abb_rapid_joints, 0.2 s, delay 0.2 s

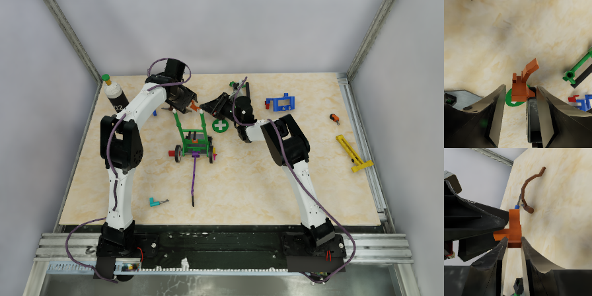R joints 28 142 87 51 -24 62, 527 63 81, 64 77 -6, 30 -32 -90, 15. L joints -18 130 116 -46 -3 -70, 525 114 91, 48 -11 -87, 69 -57 45, 39. Camera -158 -46 946, 49 4 -87, 1 -100 -4
T_ROB_R: MoveAbsJ [27.6,142.3,87.2,51.1,-24.0,61.5], vmax, fine, tool0;
T_ROB_R: g_MoveTo 15.3;
T_ROB_L: MoveAbsJ [-17.8,130.4,116.2,-46.1,-2.6,-70.5], vmax, fine, tool0;
T_ROB_L: g_MoveTo 39.2;

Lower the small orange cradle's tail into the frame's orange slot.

T_ROB_R: MoveAbsJ [27.5,142.2,86.9,52.4,-23.8,61.6], vmax, fine, tool0;
T_ROB_R: g_MoveTo 2.2;
T_ROB_L: MoveAbsJ [-16.4,127.0,117.8,-51.2,-1.9,-69.3], vmax, fine, tool0;
